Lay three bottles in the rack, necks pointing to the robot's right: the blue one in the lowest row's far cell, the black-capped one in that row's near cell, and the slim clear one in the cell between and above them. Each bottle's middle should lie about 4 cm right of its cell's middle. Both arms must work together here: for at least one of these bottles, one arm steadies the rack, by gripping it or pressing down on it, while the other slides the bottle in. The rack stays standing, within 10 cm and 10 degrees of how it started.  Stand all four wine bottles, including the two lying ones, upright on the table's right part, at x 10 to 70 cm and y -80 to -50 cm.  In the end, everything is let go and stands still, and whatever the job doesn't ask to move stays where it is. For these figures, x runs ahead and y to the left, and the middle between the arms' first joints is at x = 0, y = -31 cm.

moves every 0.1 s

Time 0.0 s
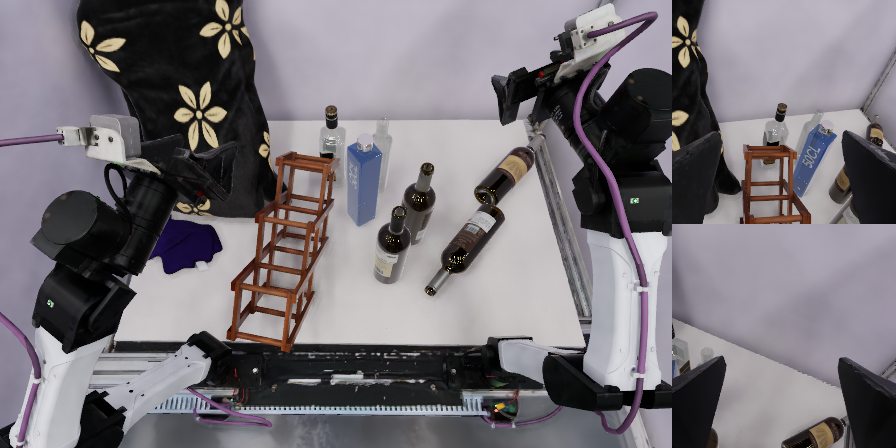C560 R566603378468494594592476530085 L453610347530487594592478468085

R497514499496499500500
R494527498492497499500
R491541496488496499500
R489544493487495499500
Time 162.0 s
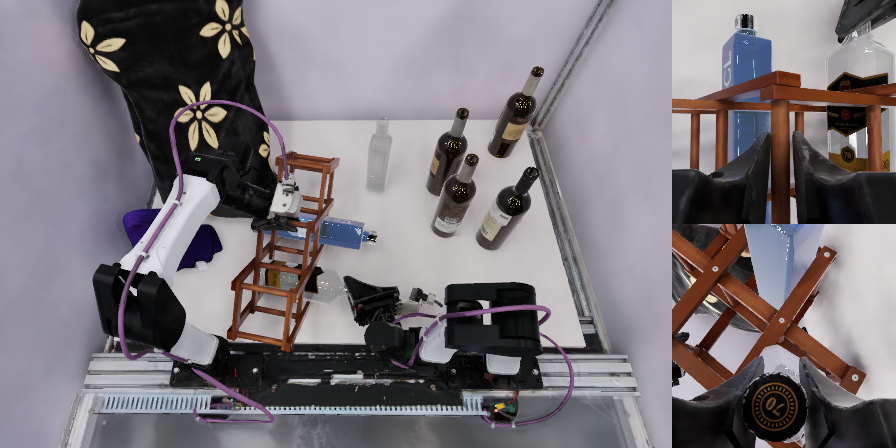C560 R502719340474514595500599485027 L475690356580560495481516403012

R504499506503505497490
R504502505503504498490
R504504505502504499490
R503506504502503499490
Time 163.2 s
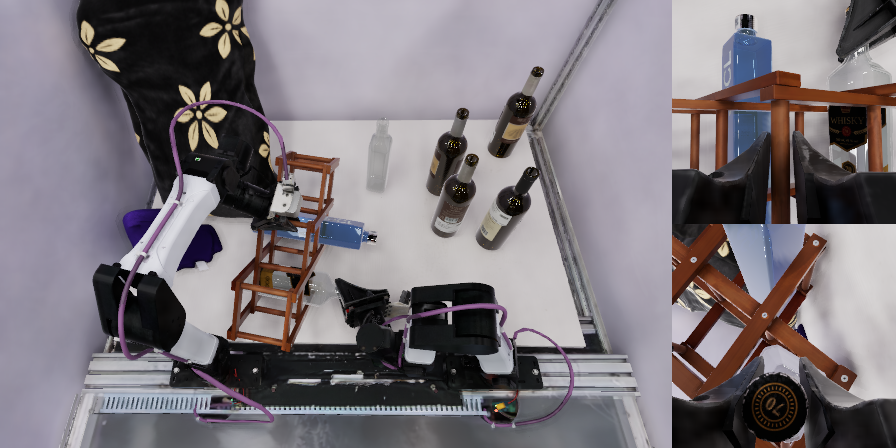C560 R497724340473513595497599486027 L475690356580560495481516403012

R504505503
R505502503501501499537
R507501503501502498537
R508502503501502497534
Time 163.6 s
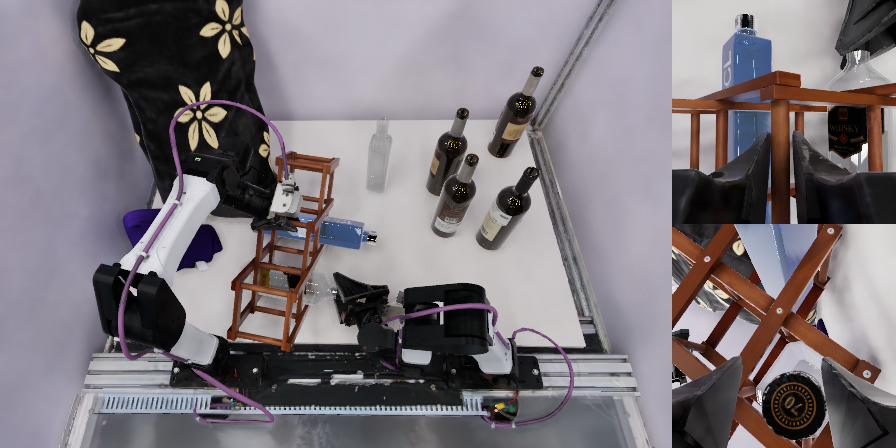C560 R495720341472509596484598487062 L475690356580560495481516403012

R511515502500501487500
R513522501500501483500
R513524501500501481500
R513523501500501482500
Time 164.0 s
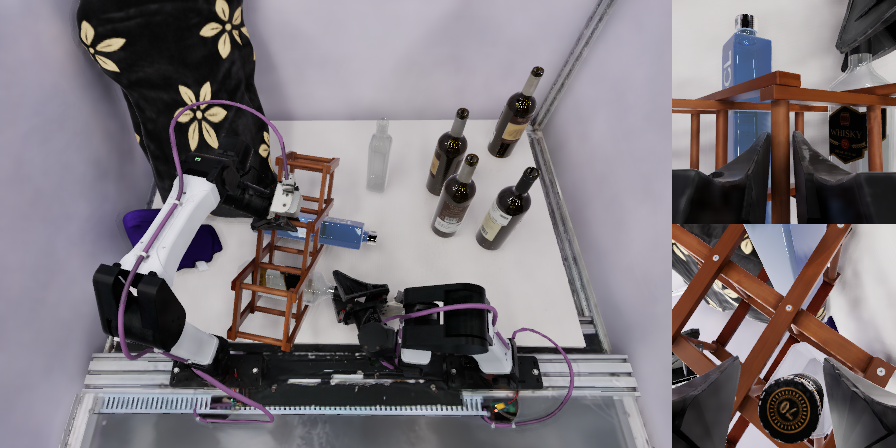C560 R495719341472508596483598487063 L475690356580560495481516403012

R513522501499501483500
R511520501499501485500
R508515500499501489500
R505511500500500491500
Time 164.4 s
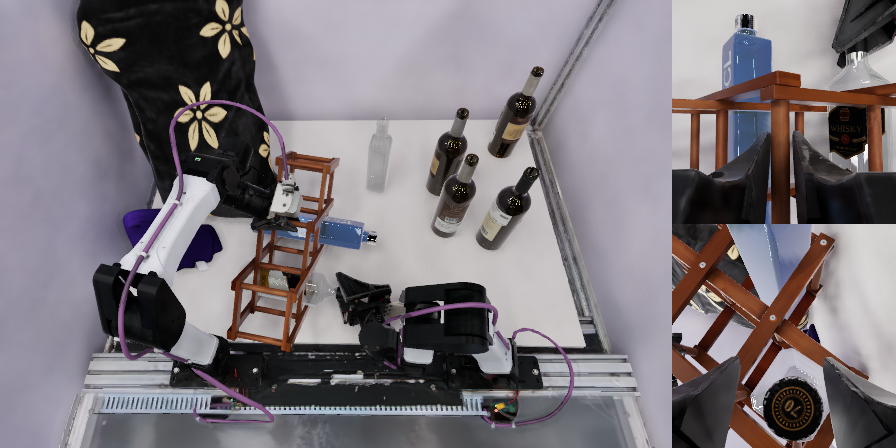C560 R497723341473511596492599487063 L475690356580560495481516403012

R503508499500500494500
R502505499500500496500
R501503500
hold
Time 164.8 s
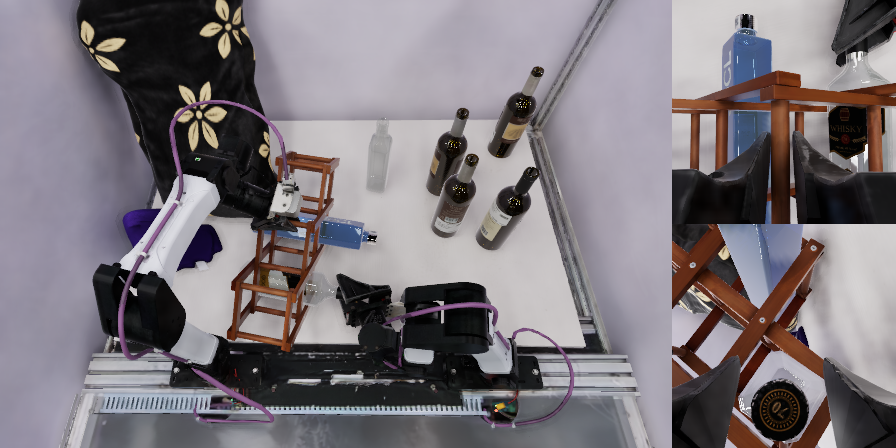C560 R498725341474512596497599487063 L475690356580560495481516403012

hold
hold
hold
R508498496500502500500
R516497492500503500500
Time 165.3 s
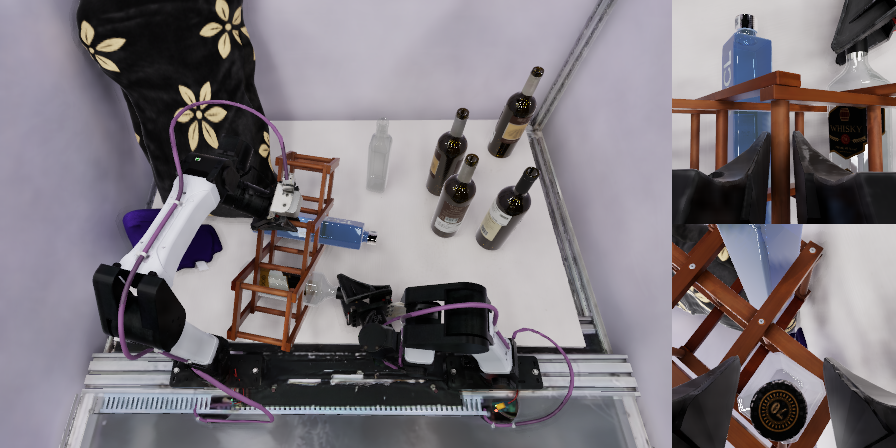C560 R499725341475512596498599487063 L475690356580560495481516403012

R526495483500503498500
R531494475501501497500
R523496479
R513498473502497493500
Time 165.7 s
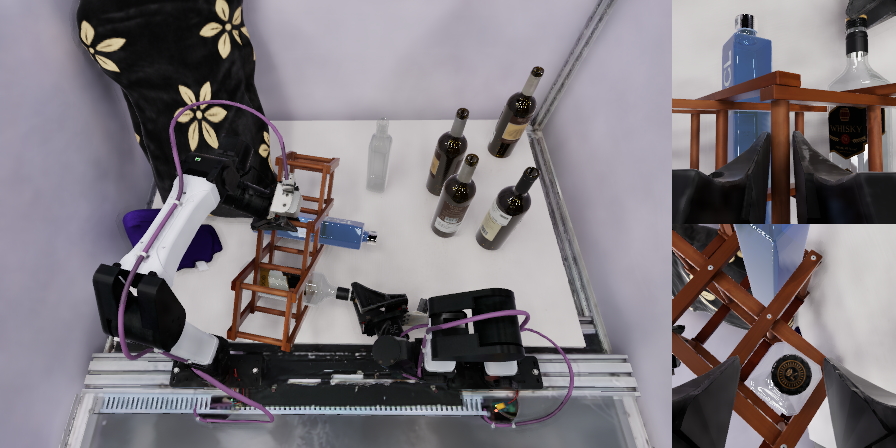C560 R507723335475512596502599488063 L475690356580560495481516403012

R503499467502493488500
R501500469502492488500
R497495471502490485522
R495496477503490480522
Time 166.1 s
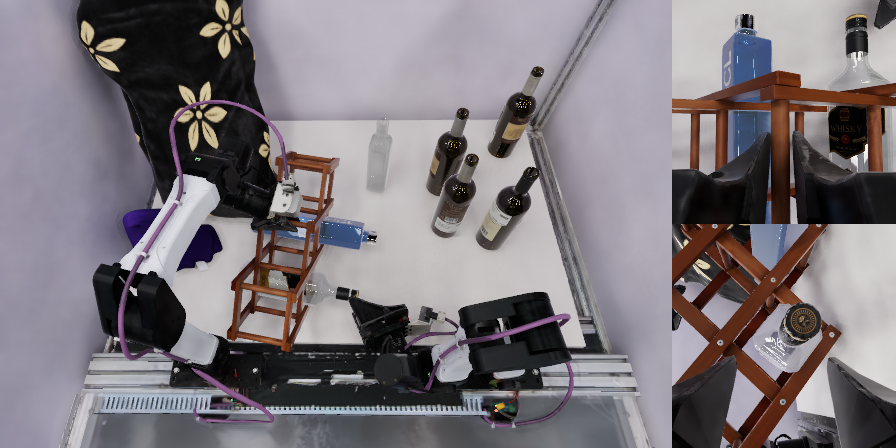C560 R505719325467513593511599491076 L475690356580560495481516403012

R491487481502488477516
R483477483501486476500
R481473493500486475500
R483477498499486473500
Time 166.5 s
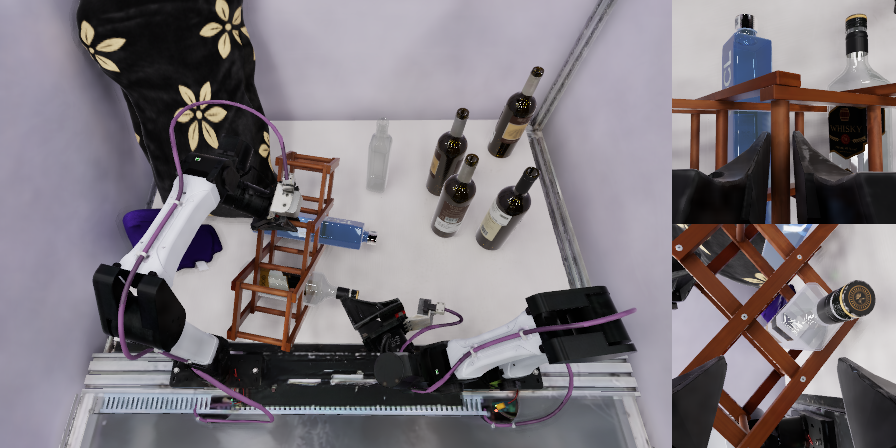C560 R501708322460516590524597494084 L475690356580560495481516403012

R489483509498487471500
R492486515497487471500
R494486520497487472500
R496486521496487473500
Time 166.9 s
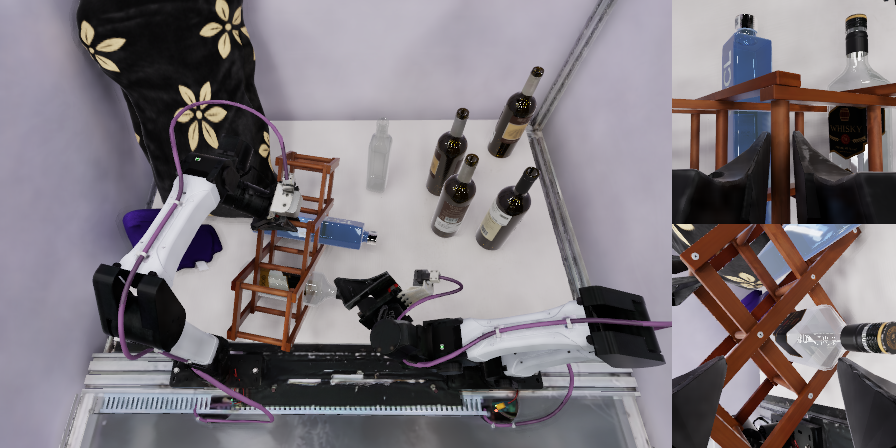C560 R501700330460526588545589494084 L475690356580560495481516403012

R497487523496487474500
R498486525495487476500
R500486528495487477500
R501485529495487478500
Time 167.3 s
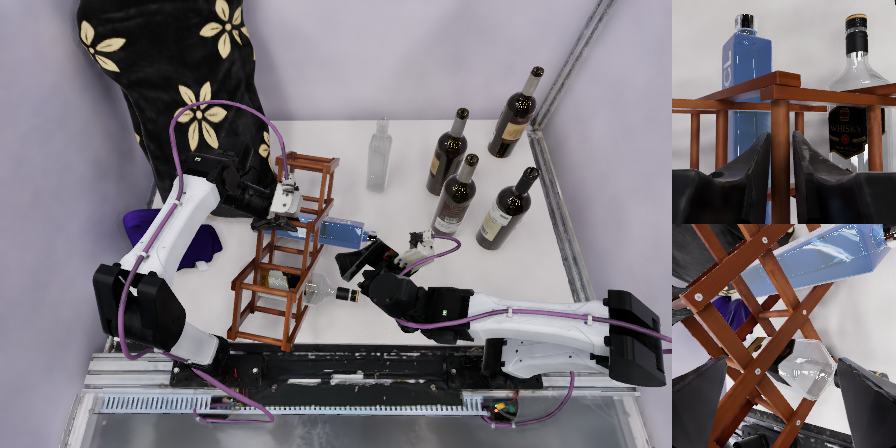C560 R504695342463537585563577493084 L475690356580560495481516403012

R497490517496487484500
R496491518496487484500
R497493521495488483500
R496491520496490487500
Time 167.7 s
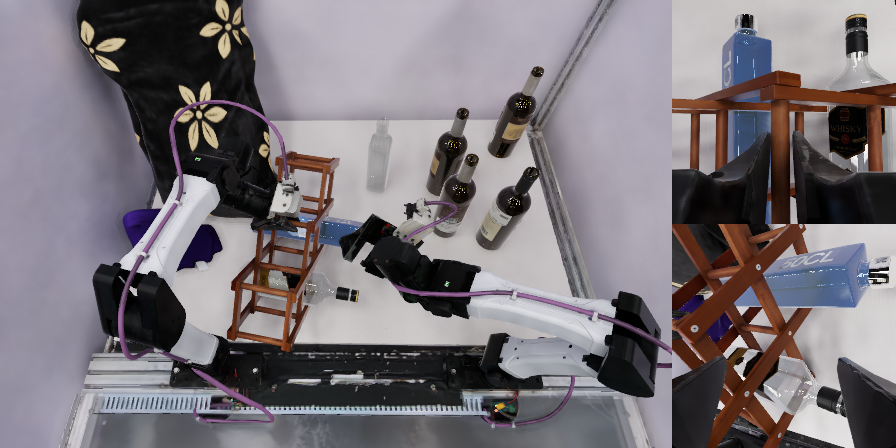C560 R507692350466546582575566495084 L475690356580560495481516403012

R497487525497491487500
R497489525497489486500
R496490524497491488500
R498488528497491488500
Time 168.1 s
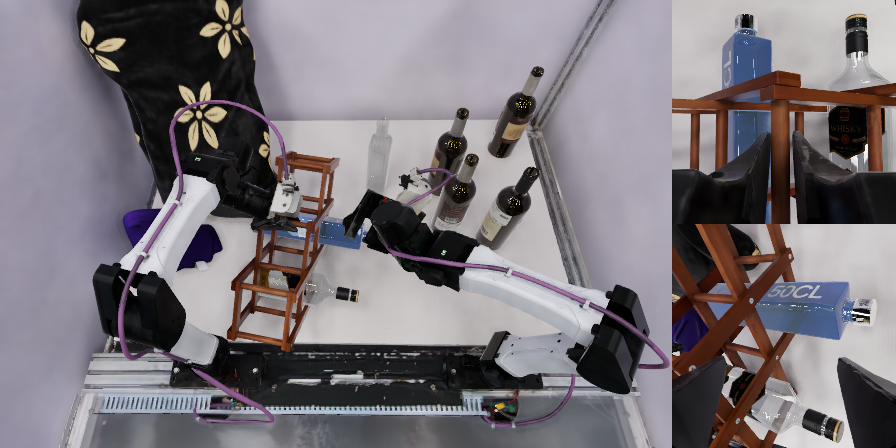C560 R510689359469552580583555496084 L475690356580560495481516403012

R499488529497490487500
R498488526497491489500
R500488530497491489500
R501489530497490487500
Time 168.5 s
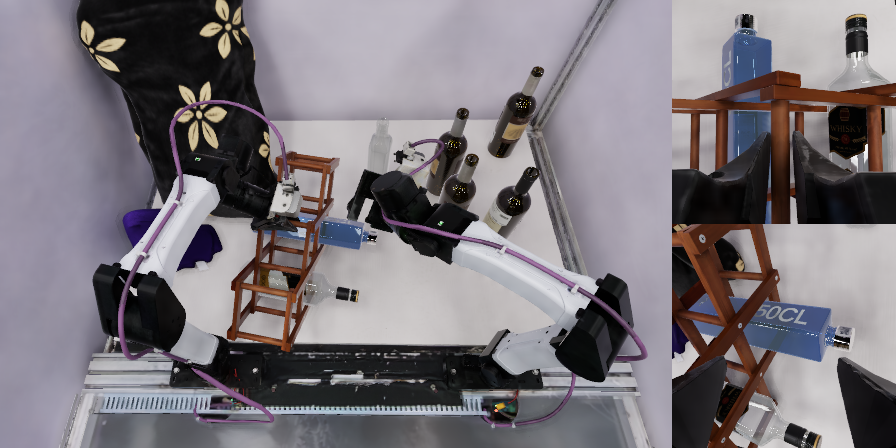C560 R513686368473558577590543499084 L475690356580560495481516403012

R499490528497491489500
R501489532497491488500
R503491532497490487500
R502491529497491490500
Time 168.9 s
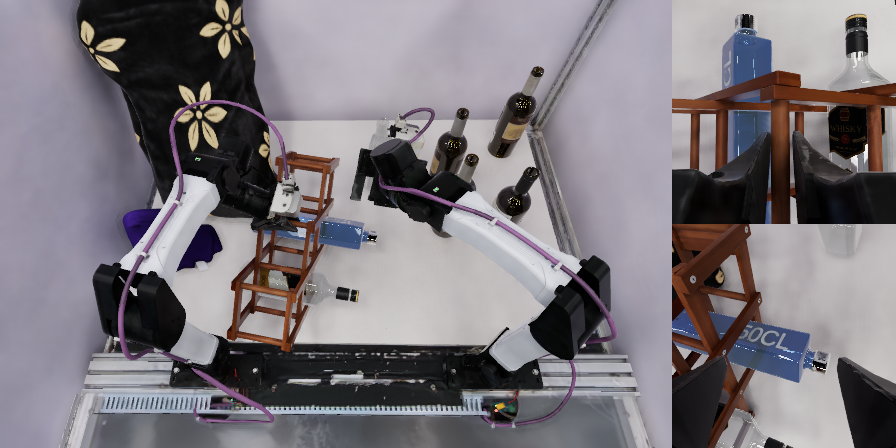C560 R516684379478563575595531502084 L475690356580560495481516403012

R504492533498491489500
R505492533497491488500
R502492531498491490500
R504492534498491489500
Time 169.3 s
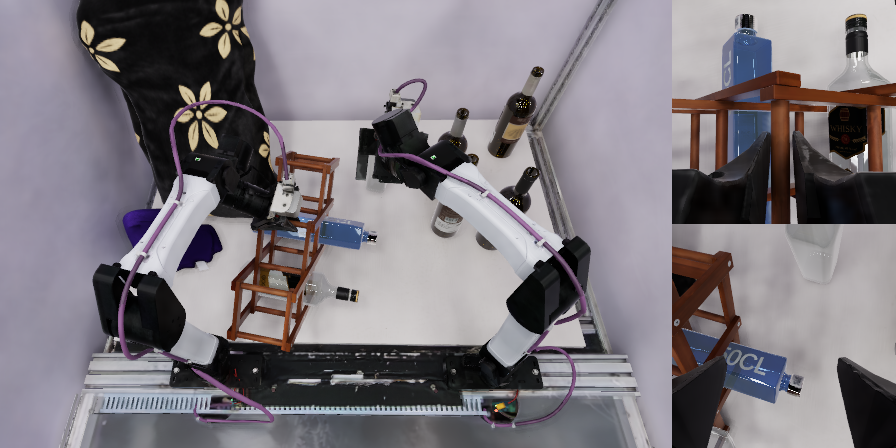C560 R520682389483566573598519506084 L475690356580560495481516403012

R506495533497491488500
R504493532498492490500
R504495530498493491500
R504498524498493493500
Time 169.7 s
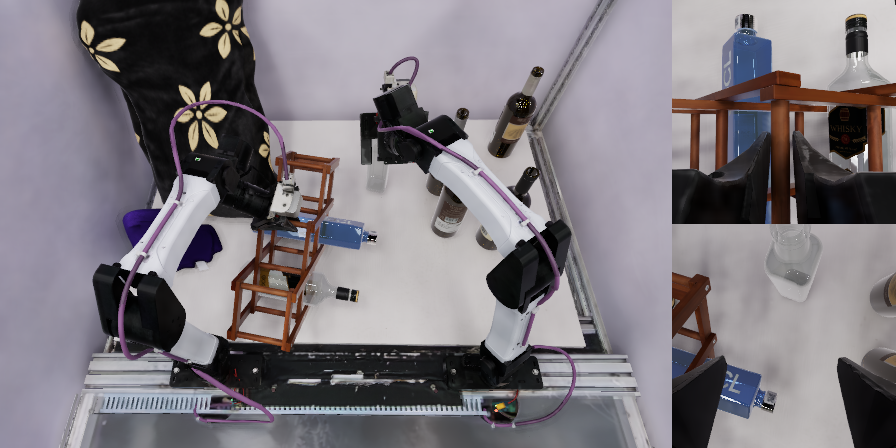C560 R524680399488569571599507510084 L475690356580560495481516403012

R501496523499493494500
R500497521499494496500
R498497517499495498500
R495498514500496500500
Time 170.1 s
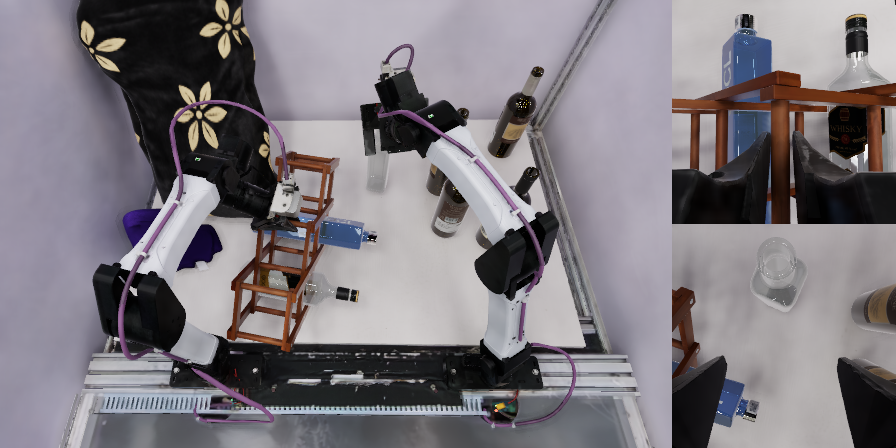C560 R526679404490571570599500514084 L475690356580560495481516403012

R494498513501497502500
R493497514501498503500
R492495516502498503500
R492495517502499504500
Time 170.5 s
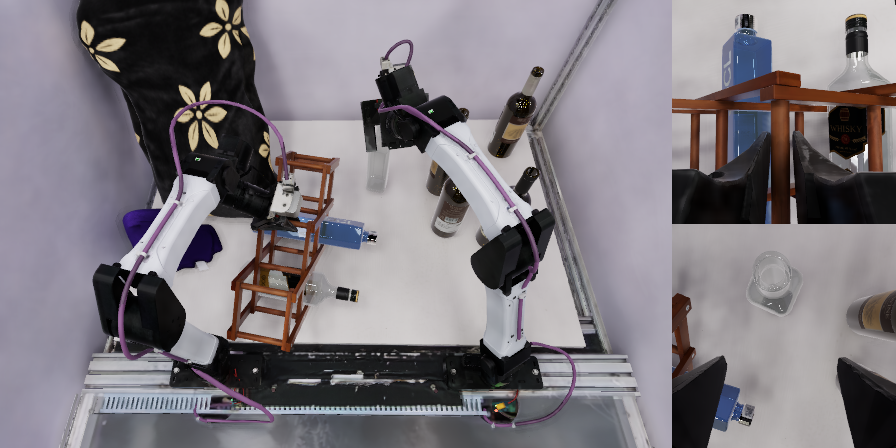C560 R527678406491570571599499514084 L475690356580560495481516403012

R493496515502499503500
R493497512502499503500
R492498510501498503500
R492498508501498504500
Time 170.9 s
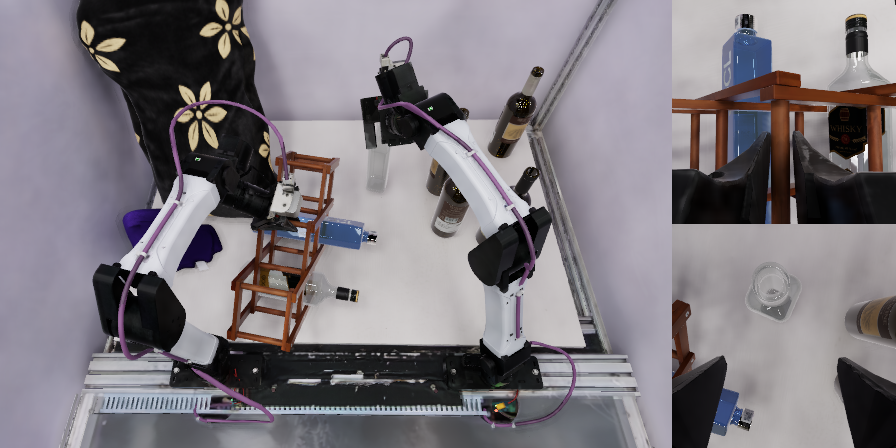C560 R527678408491570571599498514084 L475690356580560495481516403012

R492498508501499504500
R492499508501499504500
R492499508501499504500
R493499507501499504500
